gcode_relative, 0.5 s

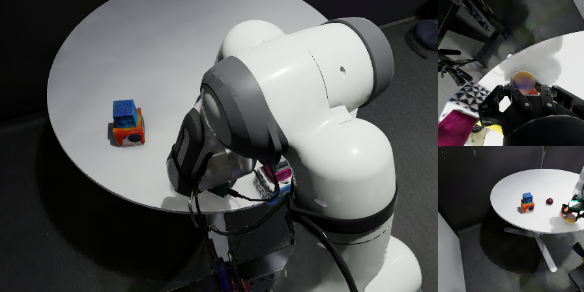R 418 44 34, 0 1 -100, 73 69 1, 56. Camera -75 213 1025, 50 -19 -84, -35 -94 0

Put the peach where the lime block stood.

G91 G1 X1.1 Y-1.7 Z-8.8 A0.0 B0.0 C0.0 S69.2
